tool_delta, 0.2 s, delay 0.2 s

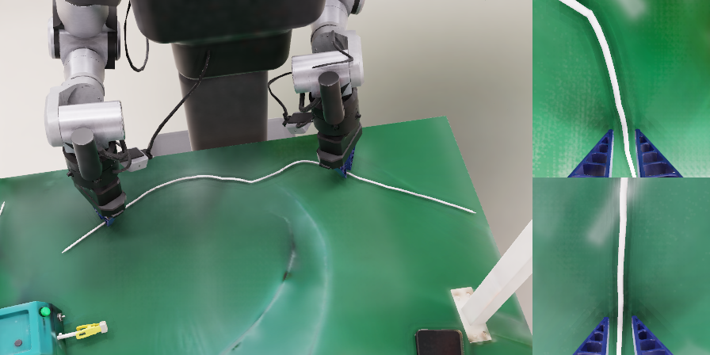R -315 1111 567, -4 100 -4, 69 -1 -72, 21. L 166 1111 679, 16 98 -10, 49 1 87, 20. Camera 1123, 0 86 51, 100 0 0

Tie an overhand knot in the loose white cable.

R500500501501501500479 L500500500499500500480
